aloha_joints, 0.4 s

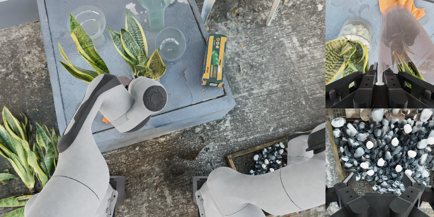R joints -59 41 -8 -138 37 171 -73, 114 -670 181, -3 10 -99, -96 -28 0, 85. L joints 9 -25 -42 -146 23 139 59, 438 86 583, 45 32 -83, -49 87 7, 8. Camera 113 -47 1406, 26 2 -96, 0 -100 -2
[0.152, -0.431, -0.725, -2.549, 0.394, 2.423, 1.035, 0.09, -1.031, 0.716, -0.132, -2.403, 0.646, 2.977, -1.274, 1.00]

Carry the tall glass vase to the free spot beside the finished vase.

[0.043, -0.475, -0.709, -2.538, 0.376, 2.473, 1.154, 0.00, -1.031, 0.716, -0.132, -2.403, 0.646, 2.977, -1.274, 1.00]
